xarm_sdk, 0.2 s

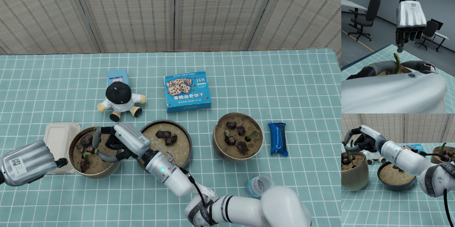R 389 179 211, -33 93 -16, 87 37 33, 5, tips 2 108 112, -8 119 139, -13 84 77, -31 89 70, -47 89 61. L 349 306 189, 0 0 -100, 50 -87 0, 34, tips -2 93 126, 15 123 152, 17 85 87, 30 82 75, 47 84 65. Camera 220 -23 861, 39 0 -92, -3 -100 -1
right.set_servo_cartesian([389.3, 179.0, 211.3, 116.1, -68.3, 175.2])
right.set_gripper_position(44)
right.move_thumb(2.3, 108.4, 112.1)
right.move_index(-8.3, 119.0, 139.2)
right.move_middle(-13.0, 83.7, 76.8)
right.move_ring(-31.0, 89.0, 70.1)
right.move_little(-47.4, 88.5, 60.9)
left.set_servo_cartesian([349.2, 306.4, 189.2, -179.9, 0.2, 30.1])
left.set_gripper_position(297)
left.move_thumb(-1.7, 92.6, 126.1)
left.move_index(14.6, 122.6, 151.6)
left.move_middle(16.6, 84.5, 86.8)
left.move_ring(29.6, 81.8, 74.7)
left.move_little(47.0, 84.3, 65.4)

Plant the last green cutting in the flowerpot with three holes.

right.set_servo_cartesian([388.2, 179.0, 196.9, 116.4, -68.0, 175.0])
right.set_gripper_position(0)
right.move_thumb(2.3, 108.4, 112.3)
right.move_index(-8.3, 118.9, 139.1)
right.move_little(-47.3, 88.6, 60.8)
left.set_servo_cartesian([349.4, 306.1, 189.3, -179.9, 0.2, 30.1])
left.set_gripper_position(343)
left.move_thumb(-1.8, 93.2, 125.2)
left.move_index(14.6, 122.4, 151.5)
